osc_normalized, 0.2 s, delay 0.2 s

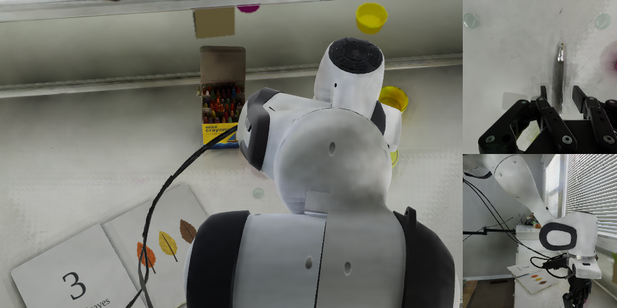R 565 -186 30, 0 0 -100, 89 45 0, 42. Camera 8 50 1149, 49 -7 -87, -14 -99 0

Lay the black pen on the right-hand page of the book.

[-0.001, 0.003, -0.035, 0.000, 0.000, 0.000, 0.06]
